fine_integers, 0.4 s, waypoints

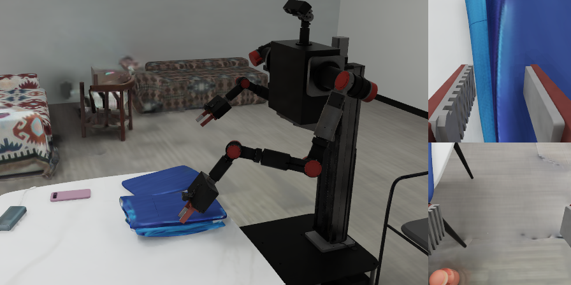R 318 -411 172, 80 -2 -61, -2 -100 1, 70. L 630 324 75, 61 -9 -79, -14 -99 1, 29. Camera 1029 1741 888, -32 -88 -34, -94 34 0
31784,-41088,17175,28022,-232,13888,7000,63022,32360,7477,29151,-1981,9975,2873

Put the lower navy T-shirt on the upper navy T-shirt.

31783,-41088,17173,28012,-237,13907,7000,62653,29256,10263,29096,-1618,9846,3740
